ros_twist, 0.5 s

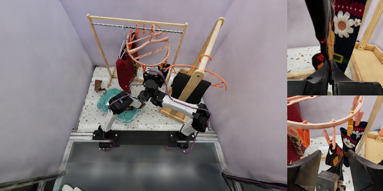R 358 -59 350, 98 -19 2, -19 -98 3, 51. L 420 -94 181, 87 -42 26, -47 -86 20, 6. Camera -169 8 973, 49 0 -87, 1 -100 1

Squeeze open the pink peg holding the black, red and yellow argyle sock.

right_twist: {linear: {x: 0.000, y: 0.001, z: -0.001}, angular: {x: 0.00, y: 0.00, z: 0.00}}
right_gripper: {position: 0.051}
left_twist: {linear: {x: 0.002, y: 0.002, z: 0.001}, angular: {x: 0.00, y: 0.00, z: 0.00}}
left_gripper: {position: 0.000}
